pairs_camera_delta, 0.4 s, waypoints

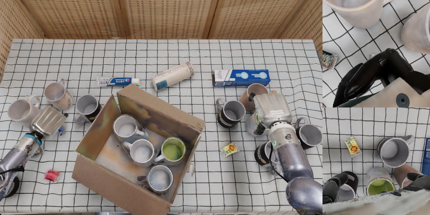R 289 27 709, -10 28 95, -4 -96 28, 91, tips -4 76 137, -10 152 142, -22 76 95, -35 84 77, -53 81 72. L -394 67 857, -22 22 95, 56 -77 30, 41, tips -4 89 121, 11 127 139, 20 79 90, 36 82 80, 49 81 62. Camera 864, 1 -37 -93

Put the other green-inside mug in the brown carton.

R: position x=+84 y=+3 z=+75 rotation rx=+3.4 ry=+10.5 rz=+23.5 grip=+7 thumb thumb_x=+0 thumb_y=+0 thumb_z=+0 index index_x=+0 index_y=+0 index_z=+0 | L: position x=+0 y=+0 z=+0 rotation rx=+0.1 ry=+0.0 rz=-0.1 grip=+7 thumb thumb_x=+0 thumb_y=+0 thumb_z=+0 index index_x=+0 index_y=+0 index_z=+0
